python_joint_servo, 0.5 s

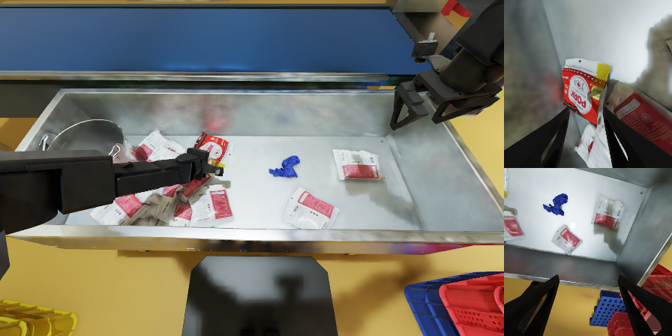R joints -78 62 84 -115 -84 -44 88, 492 -300 396, 0 -1 -100, 17 -98 1, 90. L joints 46 -35 -98 67 -7 1 -21, 605 209 68, 68 -19 -71, -68 21 -70, 50. Torso joints 103. Base. Camera 217 25 682, 50 1 -87, 1 -100 -1
right.servo_j([-1.361, 1.074, 1.459, -2.015, -1.461, -0.761, 1.544])
right.gripper.move(0.090)
left.servo_j([0.804, -0.610, -1.715, 1.167, -0.121, 0.021, -0.368])
left.gripper.move(0.050)
torso.move(0.103)
base.move(0.000, 0.000, 0.000)

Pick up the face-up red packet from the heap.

left.servo_j([0.777, -0.612, -1.705, 1.104, -0.115, 0.053, -0.319])
left.gripper.move(0.049)
